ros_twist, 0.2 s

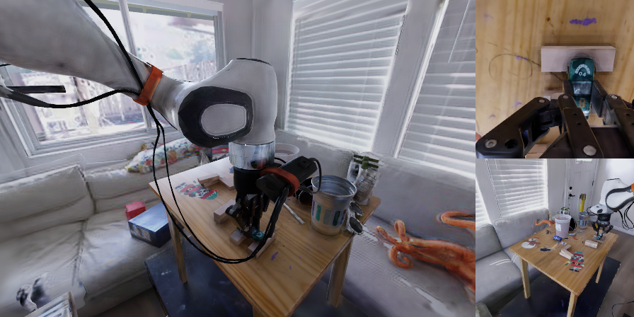R 466 -151 34, 0 0 -100, -100 -6 0, 25. Camera 201 -384 356, 64 66 -38, 71 -70 -2

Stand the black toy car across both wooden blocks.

twist: {linear: {x: 0.000, y: 0.000, z: 0.000}, angular: {x: 0.00, y: 0.00, z: 0.00}}
gripper: {position: 0.065}
